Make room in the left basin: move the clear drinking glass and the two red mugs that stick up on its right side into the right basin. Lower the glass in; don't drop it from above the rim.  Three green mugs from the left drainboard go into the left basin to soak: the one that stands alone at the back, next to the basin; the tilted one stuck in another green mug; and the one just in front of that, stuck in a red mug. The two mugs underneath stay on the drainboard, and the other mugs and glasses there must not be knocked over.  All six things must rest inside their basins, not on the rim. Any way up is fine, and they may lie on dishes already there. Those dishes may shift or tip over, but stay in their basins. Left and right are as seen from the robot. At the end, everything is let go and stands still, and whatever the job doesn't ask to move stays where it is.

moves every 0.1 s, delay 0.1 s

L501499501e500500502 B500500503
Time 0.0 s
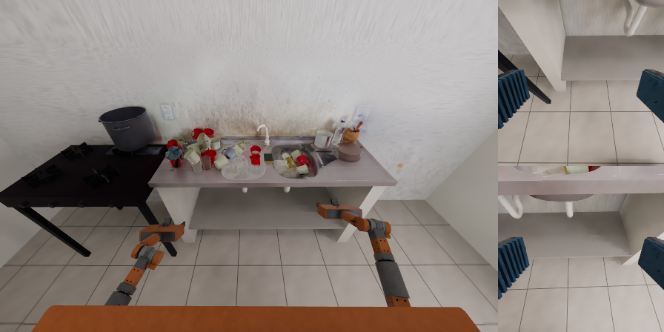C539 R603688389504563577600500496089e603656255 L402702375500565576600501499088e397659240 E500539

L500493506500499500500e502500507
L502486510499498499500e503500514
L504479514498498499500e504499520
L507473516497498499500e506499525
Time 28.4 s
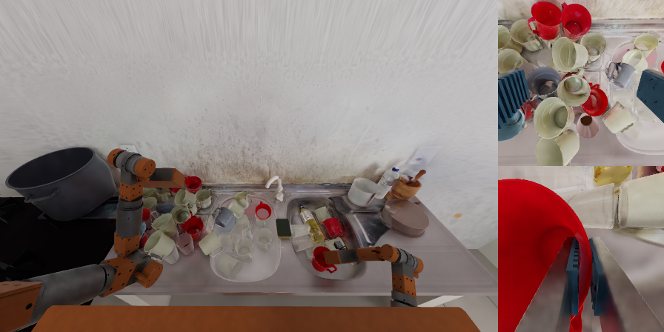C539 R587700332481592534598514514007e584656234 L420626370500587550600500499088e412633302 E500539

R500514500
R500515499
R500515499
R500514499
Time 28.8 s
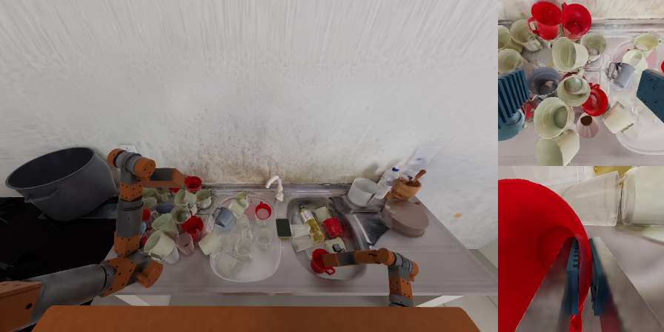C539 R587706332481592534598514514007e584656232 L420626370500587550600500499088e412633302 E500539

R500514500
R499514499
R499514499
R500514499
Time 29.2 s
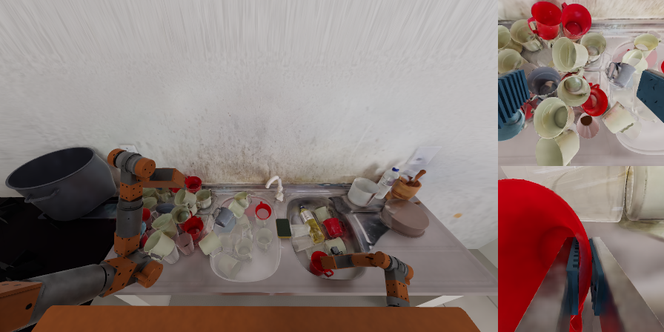C539 R587712332481592534598514514007e584656231 L420626370500587550600500499088e412633302 E500539

R500511500
R499508500
R500504500501500500515
R500501499501500500515
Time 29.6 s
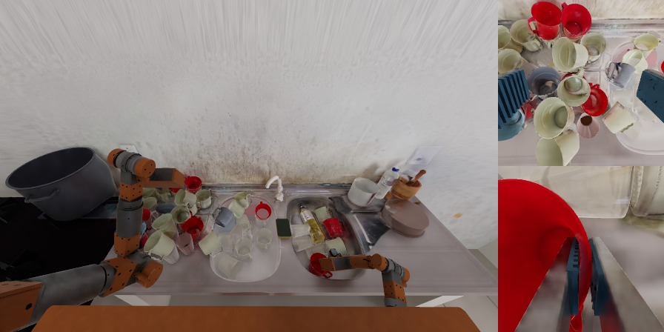C539 R587716332481592535598514514009e583656230 L420626370500587550600500499088e412633302 E500539

R500500499500500500510
hold
hold
hold
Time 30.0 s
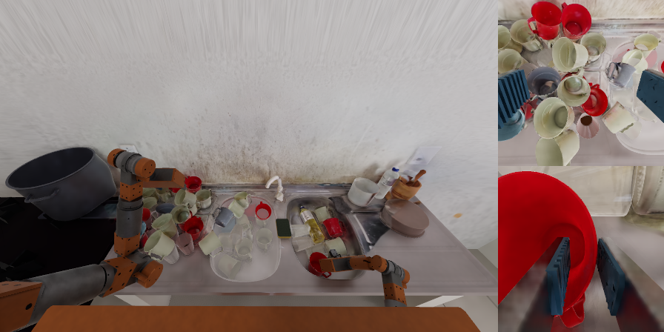C539 R587717332481592535598514515021e583656230 L420626370500587550600500499088e412633302 E500539

R501495498
R502489496
R502487496
R502487497
R501487499
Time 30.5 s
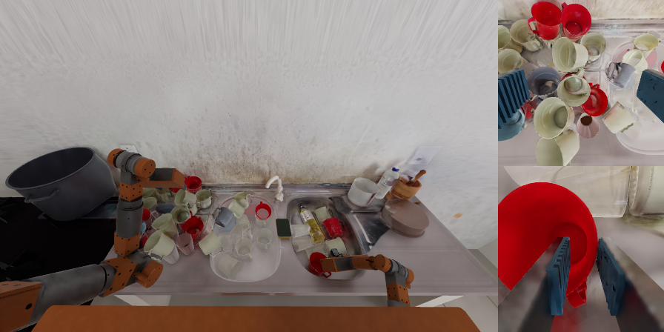C539 R587712331481592535598515515021e583656229 L420626370500587550600500499088e412633302 E500539

R500486500
R500486500
R500487502500501500506
R499487504500503500506
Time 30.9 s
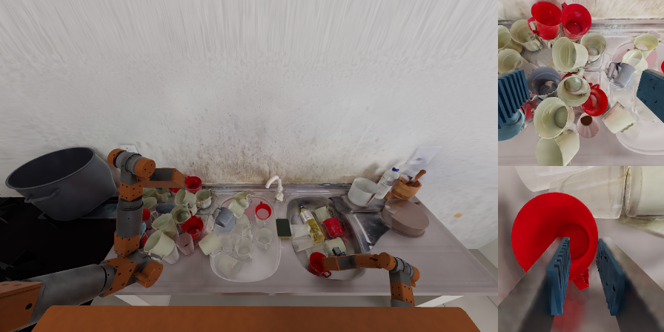C539 R587707330481592535598515515022e584656230 L420626370500587550600500499088e412633302 E500539

R497487505501503501500
R497486505501503501500
R498487505500503501500
R497487505500503501500
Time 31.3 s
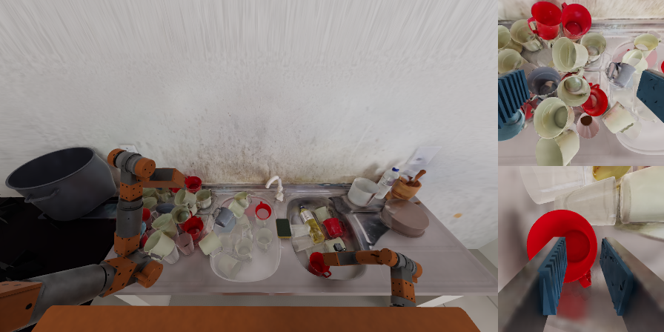C539 R586701331482592536598515510026e582656232 L420626370500587550600500499088e412633302 E500539

R497487505501503501500
R497487506501504501500
R497487506500504501500
R496487506501504501500
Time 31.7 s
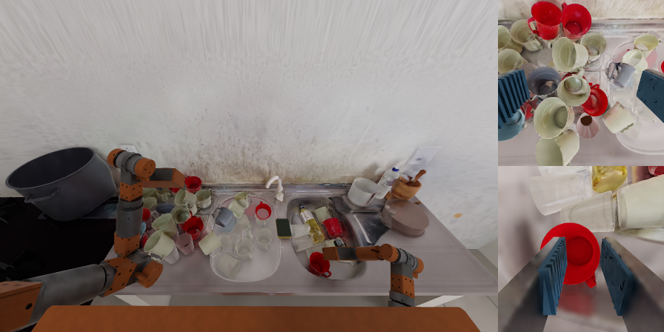C539 R585696334483591537598517505026e580656235 L420626370500587550600500499088e412633302 E500539

R497487506501504501500
R497487505500504501500
R497489505500504501500
R496489506501504501500
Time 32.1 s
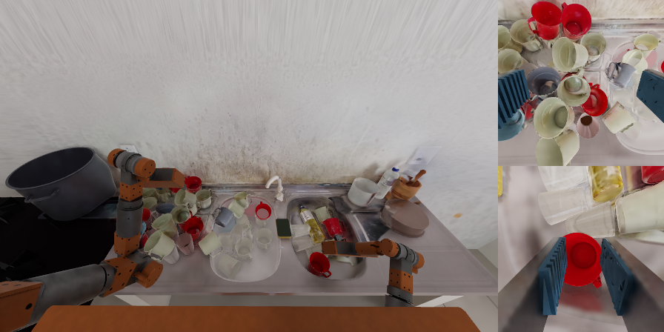C539 R584690336484591539598518499026e578656238 L420626370500587550600500499088e412633302 E500539

R497488506501504501500
R497487506500504501500
R497487506500504501500
R496487507501504501500
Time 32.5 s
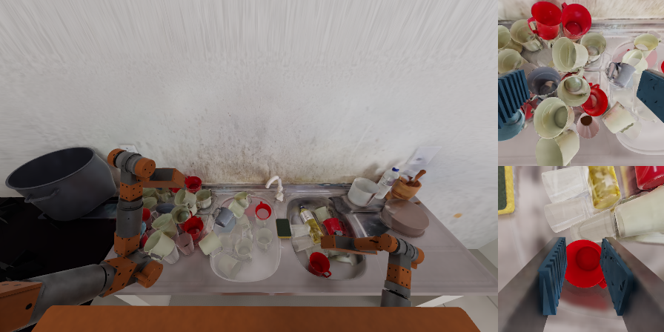C539 R583685338485590540598519493026e575655242 L420626370500587550600500499088e412633302 E500539

R496487506501504501500
R497489505501503501500
R497489505501503501500
R496488505500504501500
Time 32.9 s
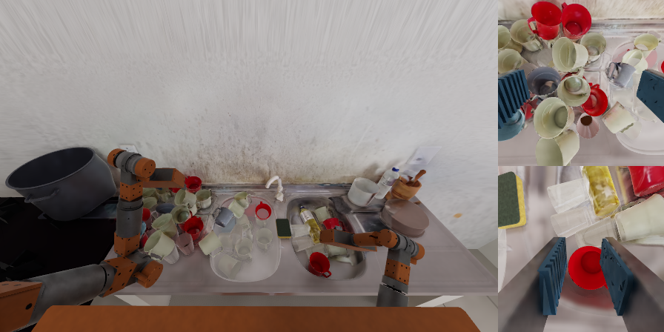C539 R582680340486590542597521488026e573654245 L420626370500587550600500499088e412633302 E500539

R496487507500505501500
R496487507501504501500
R496487506501504501500
R496488506501504501500
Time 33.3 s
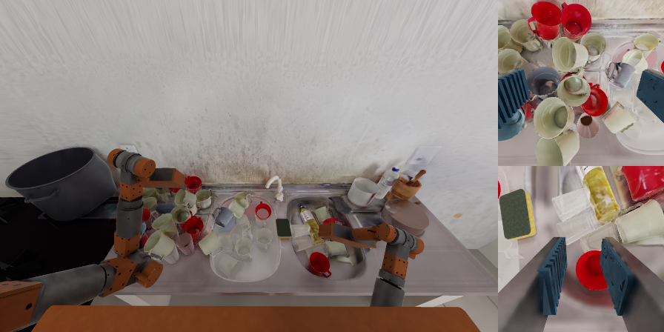C539 R580675343488589543596522482026e570653249 L420626370500587550600500499088e412633302 E500539

R497489506501503501500
R499494503
hold
hold
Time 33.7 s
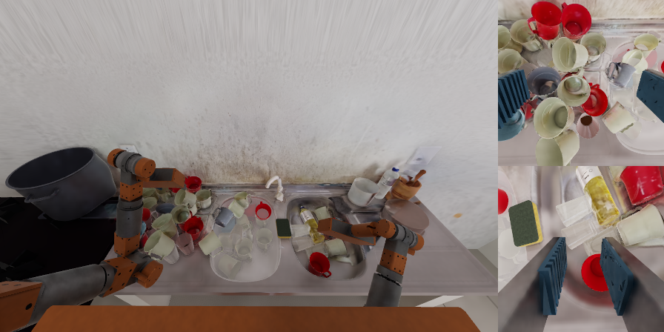C539 R579672344488589545595523479026e568653252 L420626370500587550600500499088e412633302 E500539

hold
R499501501499501500500e499500501
R495504504499503501500e497499502
R491507509499505502500e495499503
R486511513497508503500e493498505
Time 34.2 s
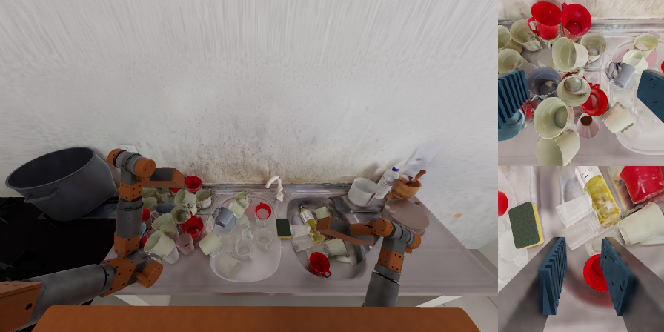C539 R578673345489589544594524475026e568652253 L420626370500587550600500499088e412633302 E500539

R481512517497510504500e491497508
R477514519497511504500e489496508
R473517520497512504500e488495508
R470517521498513503500e487495509
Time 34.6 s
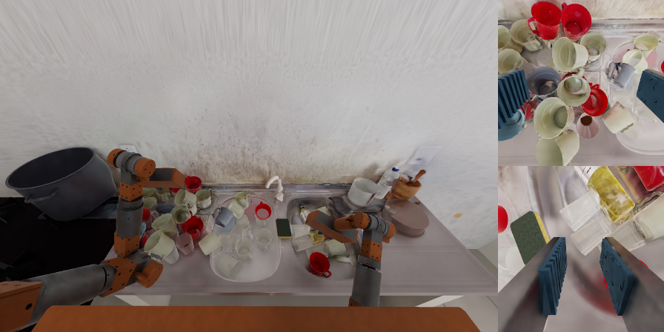C539 R570679353491591541587528459026e564651256 L420626370500587550600500499088e412633302 E500539

R466517522498513503500e486493510
R464516522498513503500e485493511
R462515522499514502500e485492512
R460513521501513501500e485492510
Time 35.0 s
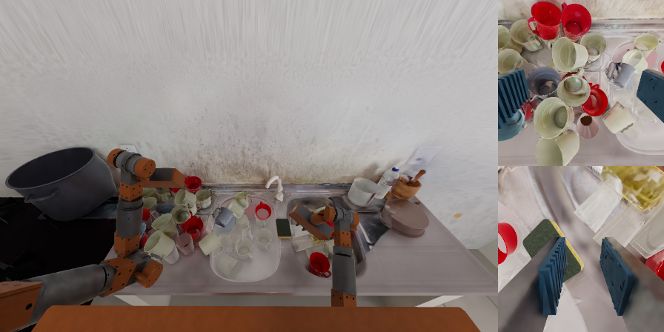C539 R556686362496591541575530441026e558648260 L420626370500587550600500499088e412633302 E500539

R460513520502511500500e485492510
R460511518502510500500e485491510
R461509515503510501500e486491509
R462506515505509501500e487492508
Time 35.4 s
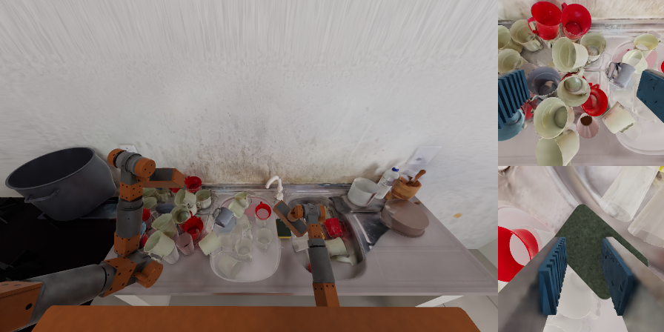C539 R540692371503590544562532429026e552644264 L420626370500587550600500499088e412633302 E500539

R466505513505507500500e489492507
R469504511505506500500e490493507
R473503509504504500500e491494506
R478502507503503500500e493495505
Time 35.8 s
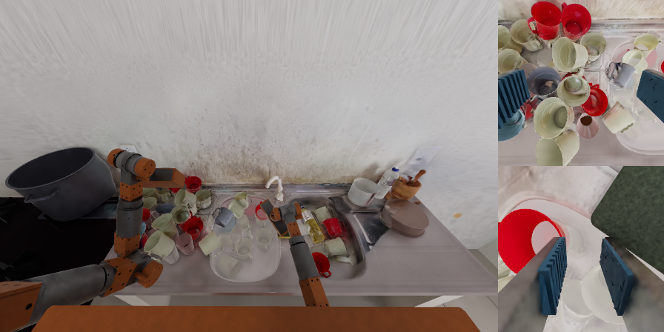C539 R526694376508587550554538425026e547642267 L420626370500587550600500499088e412633302 E500539

R485501505503503501500e495497503
R491500503e497498500
R496500500e499499500
hold
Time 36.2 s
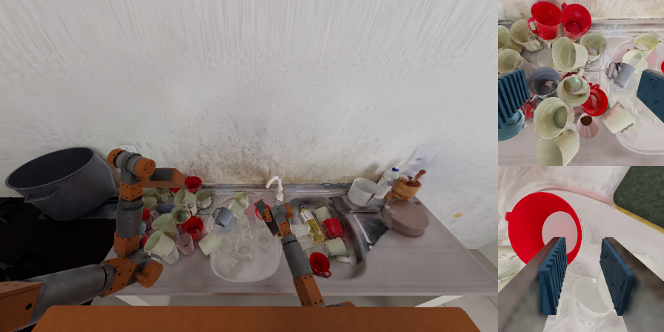C539 R521694378509585552552541425026e545640268 L420626370500587550600500499088e412633301 E500539

hold
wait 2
R501505504
R501510507501500499500
R501511508
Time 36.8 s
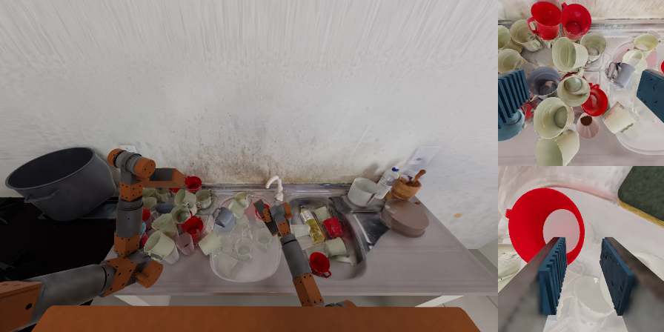C539 R520695379509585553552541425026e545640269 L420626370500587550600500499088e412633302 E500539

R502510507
R502510507501500499500
R502511507
R502511507e509500511
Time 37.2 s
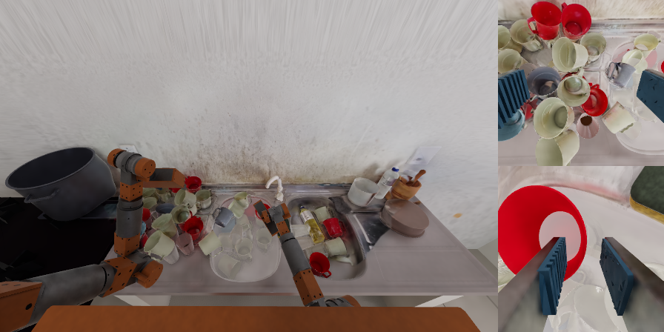C539 R521700382510584554552542425026e547639271 L420626370500587550600500499088e412633301 E500539

R502511508e509500512
R503511509
R502509507
R501507505
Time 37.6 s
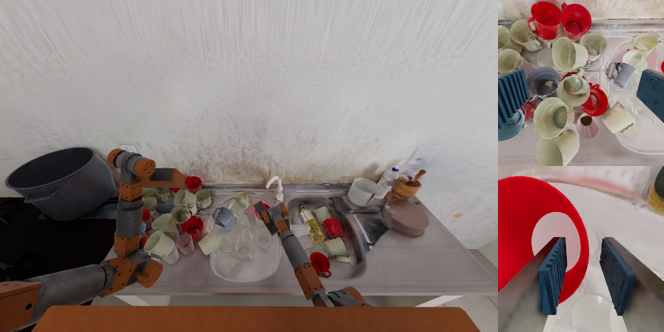C539 R521705385510584554552541426026e549639275 L420626370500587550600500499088e412633301 E500539

R501504503500500499474
R501501501500500499474
R500500500500500500483
R500500500500500500495
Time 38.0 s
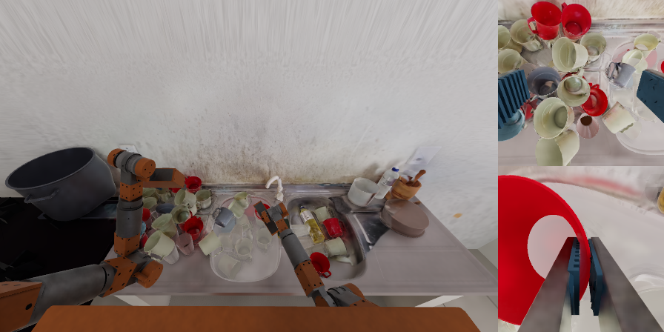C539 R522706386511584554553541426005e550638277 L420626370500587550600500499088e412633301 E500539

R500500500500500500495
R500500500500500500495
R500495499
R500489497
R500486496
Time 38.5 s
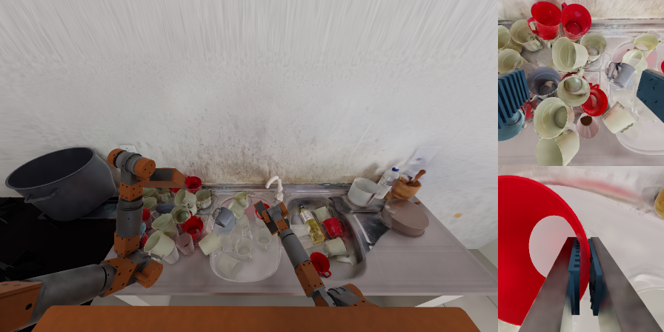C539 R522704386511584554553541426005e550639276 L420626370500587550600500499088e412633301 E500539

R500486497
R501487496
R501488495
R501488495
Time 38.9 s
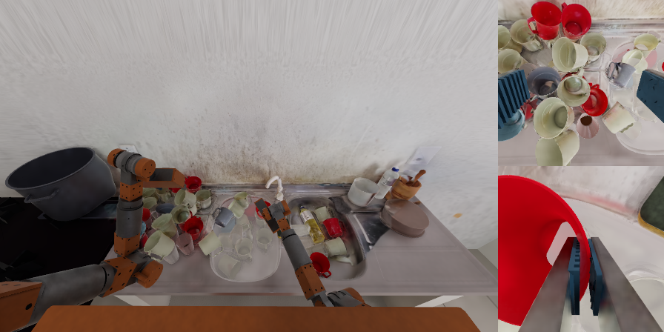C539 R523698385511583554553541426005e549639274 L420626370500587550600500499088e412633301 E500539

R501487494e505504497
R501487494e505504497
R503488495
R503488494
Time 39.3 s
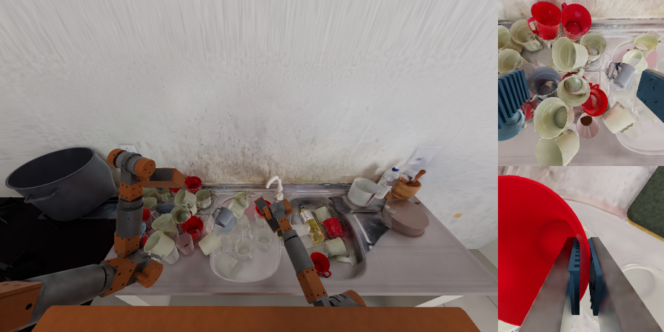C539 R522693382511583554553541426005e550640273 L420626370500587550600500499088e412633302 E500539

R503488494
R502488494
R502489494
R502489494
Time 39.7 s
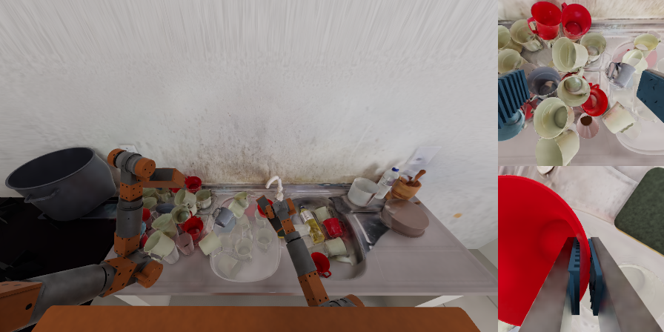C539 R524688380511583554553541426005e549641270 L420626370500587550600500499088e412633302 E500539

R502489493
R502488493
R503488493e505503498
R502489494e506503499
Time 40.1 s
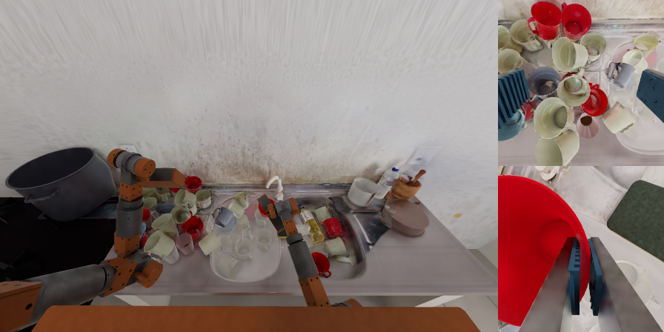C539 R525683377511584554553541426005e549642269 L420626370500587550600500499088e412633302 E500539

R501494498
hold
hold
hold
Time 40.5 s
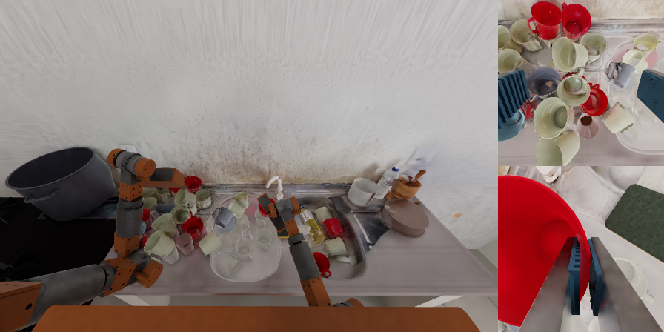C539 R525681376511583554553541426005e551642269 L420626370500587550600500499088e412633301 E500539

R512501500498500499495e506501504
R541500501492499496495e518502516
R572496502485497494496e533500530
R587486502483496494495e543497539
R585477499484495497495e545494539
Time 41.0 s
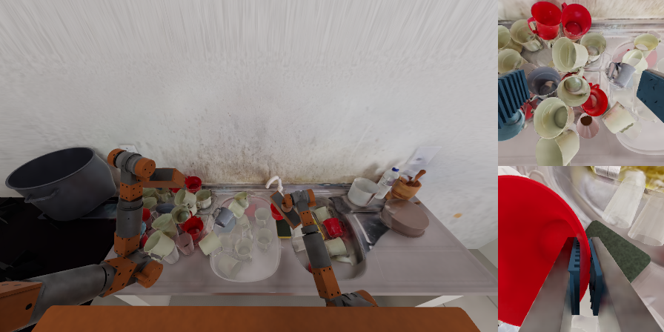C539 R546681374514591539558525422005e559643276 L420626370500587550600500499088e412633302 E500539

R569474496487495500496e540492533
R542480498492496500496e526494521
R517492500497498500496e511497509
R503498501
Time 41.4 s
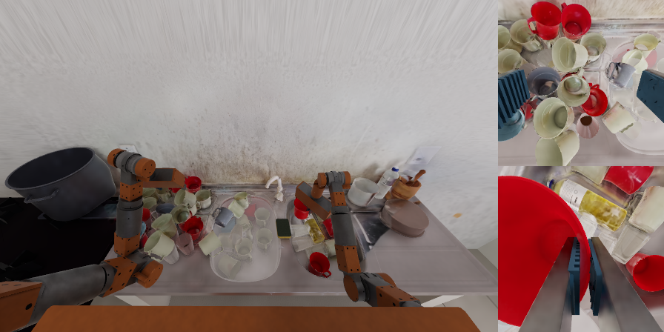C539 R570672373513596525563511423005e573640288 L420626370500587550600500499088e412633302 E500539

hold
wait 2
R502504504
R503508509
R503509510
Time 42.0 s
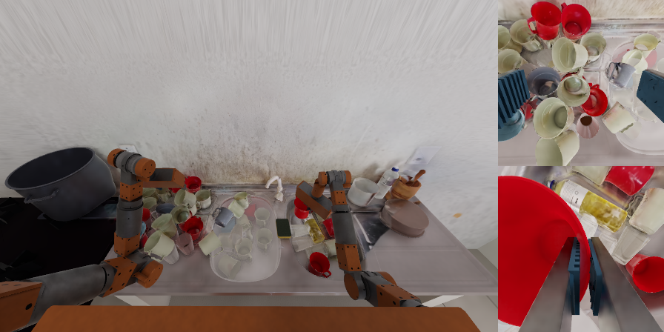C539 R570672373513596525564511424005e574640289 L420626370500587550600500499088e412633302 E500539

R503508510
R503507509
R503507509
R503508510
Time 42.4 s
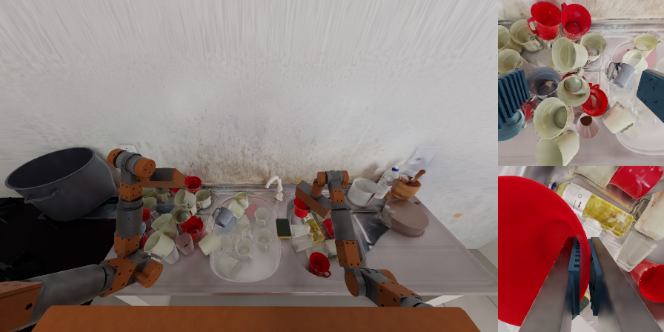C539 R571677378513596524564511424005e575639290 L420626370500587550600500499088e412633302 E500539

R503508510
R503509511
R503508509
R502508508
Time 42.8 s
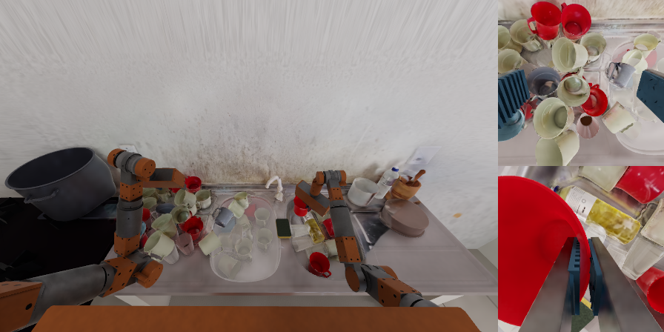C539 R572680382513596524564511424005e576637292 L420626370500587550600500499088e412633302 E500539

R502510508
R503510508
R503510509
R502509508
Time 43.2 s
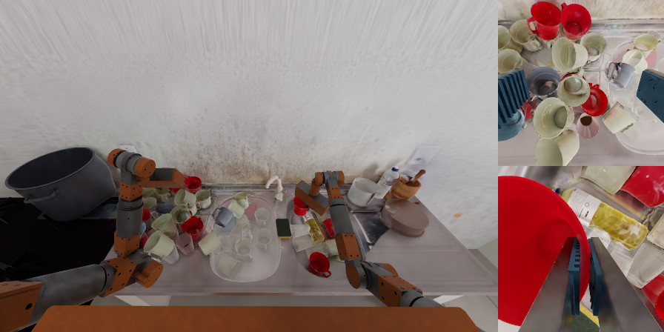C539 R573684386513596524564511424005e576636294 L420626370500587550600500499088e412633302 E500539

R501510505
R501512503501501500496
R501514503
R501514503
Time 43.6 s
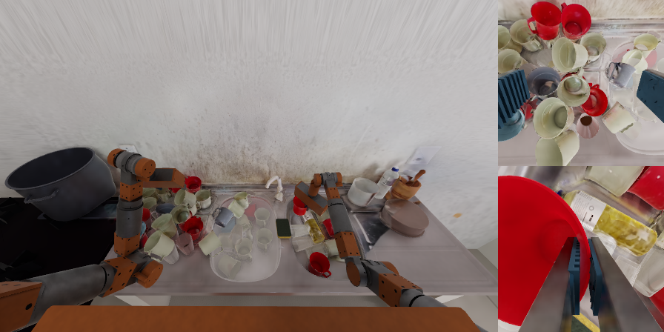C539 R574688389513596525563512423005e577636295 L420626370500587550600500499088e412633302 E500539

R501511502
R501511501
R500513500
R500515500
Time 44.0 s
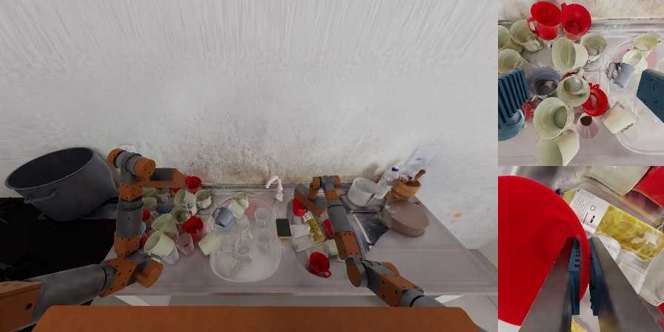C539 R574693389513596526563512423005e577636294 L420626370500587550600500499088e412633302 E500539

R500515500
R500514499
R500514499
R500514500
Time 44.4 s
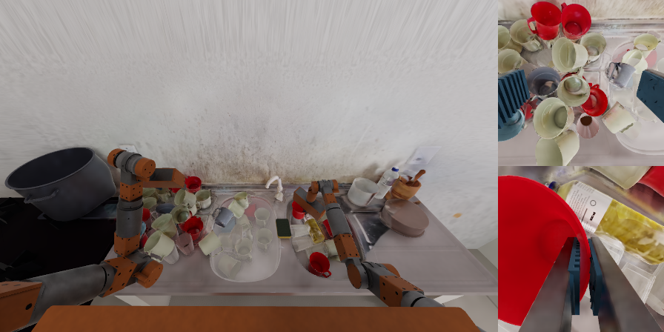C539 R574699389513596526563512423005e577637294 L420626370500587550600500499088e412633302 E500539

R500514500
R500514499
R500514499
R500514500
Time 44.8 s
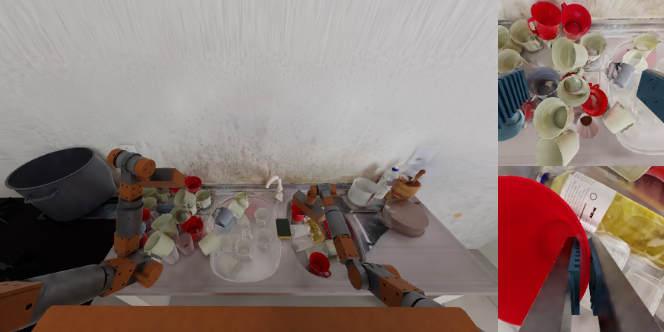C539 R574705389513596526563512423005e578637293 L420626370500587550600500499088e412633302 E500539

R500514500
R500514499
R501514499
R501514500
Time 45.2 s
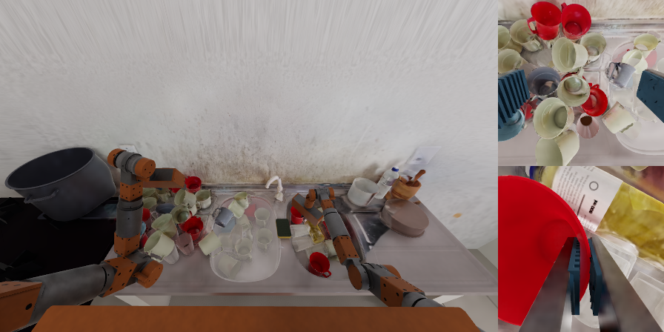C539 R574711389513596526563512423005e578637293 L420626370500587550600500499088e412633302 E500539

R500511500
R500507500
R500504500500500500517
R500501500500500500517
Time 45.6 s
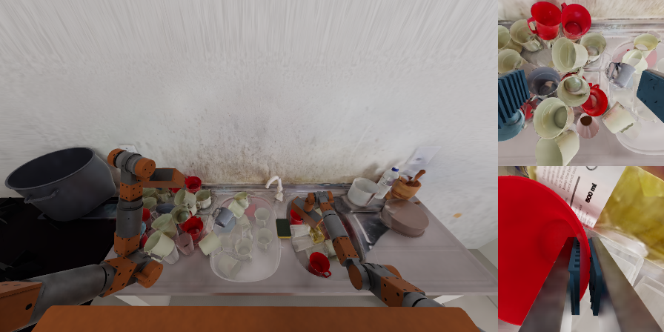C539 R574716389513596525563511423008e578637293 L420626370500587550600500499088e412633302 E500539

R500500500500500500510
hold
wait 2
R499494498
R498488497
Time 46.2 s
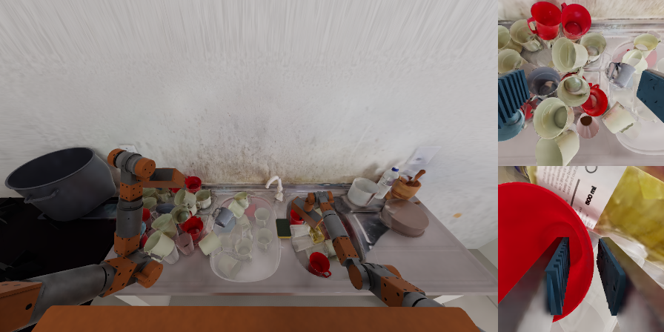C539 R574716389513596525563512423021e578637293 L420626370500587550600500499088e412633302 E500539

R498487497
R499487496
R499488496
R499488496
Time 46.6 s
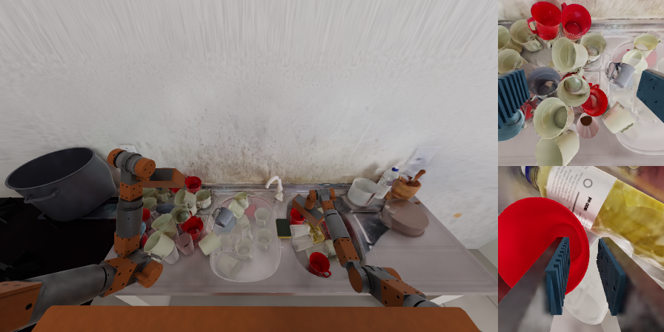C539 R574710388513596525563512423021e578638292 L420626370500587550600500499088e412633302 E500539

R499487496
R500487495500498500540
R500488494500497500540
R501488493500497500540
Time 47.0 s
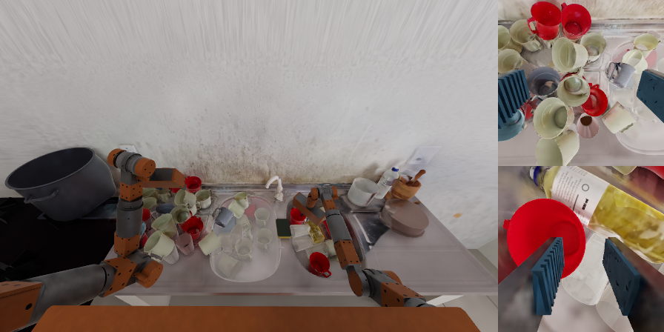C539 R574704386513596526564512424037e578640290 L420626370500587550600500499088e412633301 E500539

R501488494500497500536
R501488494500497500524
R501489494500496501511
R501489494500496501500
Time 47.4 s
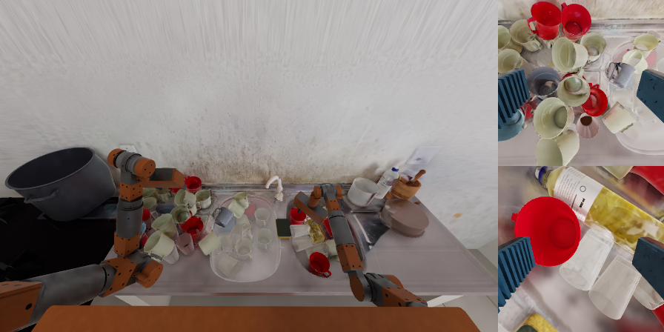C539 R574699383511596526568512427079e578641287 L420626370500587550600500499088e412633302 E500539

R502488494500496500500
R502488494501496500500
R502489494501496501500
R501490494500496501500
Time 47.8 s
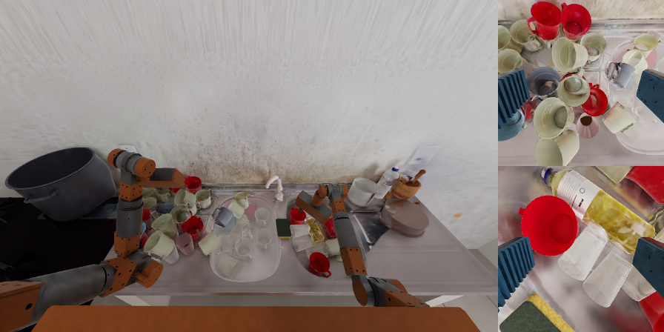C539 R574694380508596527572513432079e580643286 L420626370500587550600500499088e412633302 E500539

R502490494500496500500
R502489494500496500500
R502488493500496500500
R502488494500496501500
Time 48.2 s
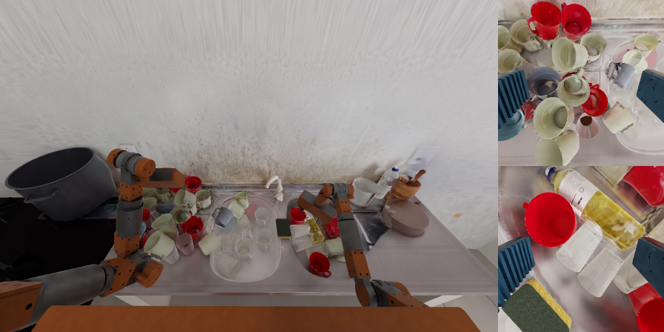C539 R575689377506596527576513436079e581643284 L420626370500587550600500499088e412633302 E500539

R501490495500496501500
R501495497
hold
hold
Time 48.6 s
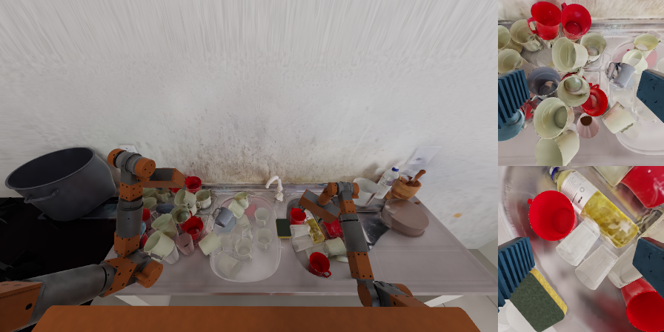C539 R575686376504596528578514439079e582644284 L420626370500587550600500499088e412633302 E500539

hold
R478503501500497501500e491499500
R422509498499490502500e467495502
R359511489498481504500e440489501
R323505475499475505500e424481498
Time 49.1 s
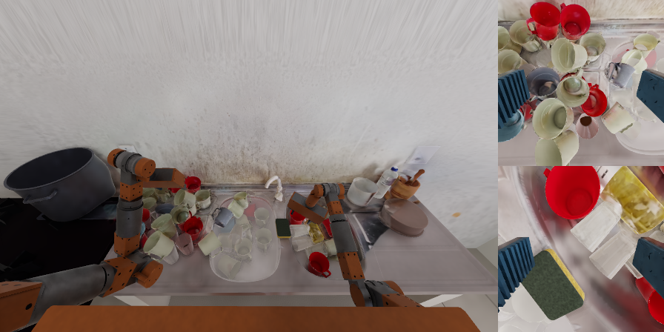C539 R553689374500596526584515448079e574643284 L420626370500587550600500499088e412633301 E500539

R392499480500484503500e454487497
R400493472501485501500e457485494
R384491464503483501500e449480492
R404488466503485502500e458483491
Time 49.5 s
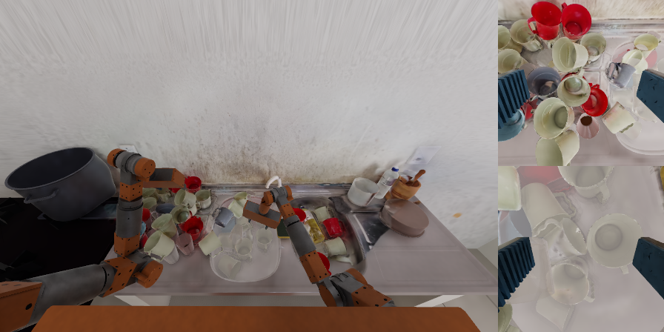C539 R500688364489596526594518472079e553636283 L420626370500587550600500499088e412633301 E500539

R465495485501494500500e484493497
R494499497
hold
hold
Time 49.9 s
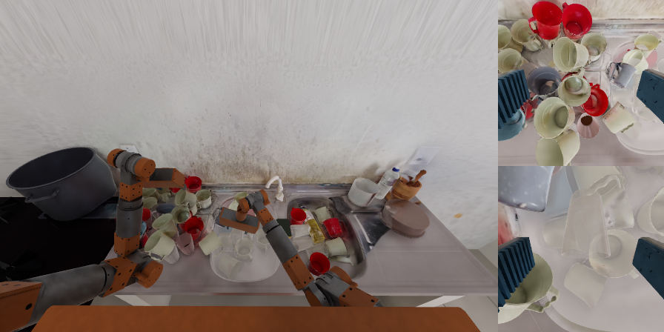C539 R483686358486595526596520481079e543633281 L420626370500587550600500499088e412633301 E500539

hold
R499506501
R499512503
R499513503
R499512503
R499513503500501500500
